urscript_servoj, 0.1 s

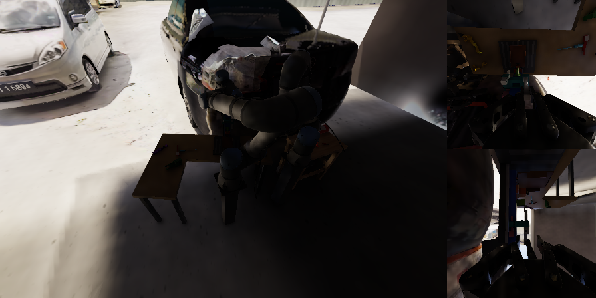R joints -50 -118 -154 74 116 -190, 350 27 777, 37 89 -26, -93 37 -3, 42. L joints -79 -66 -130 -61 81 211, 390 152 815, 25 -10 -96, 37 93 0, 16. Camera -509 482 1448, 66 -24 -71, -35 -94 0
servoj([-0.8689, -2.0536, -2.6801, 1.2936, 2.0278, -3.3248]) # right
rq_move(134) # right
servoj([-1.3734, -1.1534, -2.2692, -1.0643, 1.4198, 3.6861]) # left
rq_move(208) # left

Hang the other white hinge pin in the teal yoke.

rq_move(133) # right
servoj([-1.3728, -1.1558, -2.2766, -1.0550, 1.4190, 3.6867]) # left
rq_move(255) # left
